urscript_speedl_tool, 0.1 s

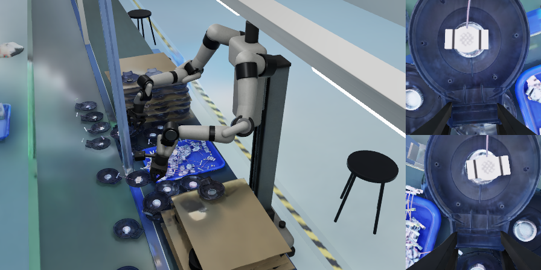R -350 1115 1696, -26 94 -23, -65 1 76, 41. L -206 1115 1310, -33 94 0, 0 0 100, 42. Base. Camera 1245, 0 56 83, 100 0 0

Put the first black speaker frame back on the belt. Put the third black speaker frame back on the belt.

speedl(in_tool([0.000, 0.000, 0.000, 0.00, 0.00, 0.00]), a=5) # right
rq_move(255) # right
speedl(in_tool([0.000, 0.000, 0.000, 0.00, 0.00, 0.00]), a=5) # left
rq_move(255) # left
set_base([0.051, 0.000, 0.00])
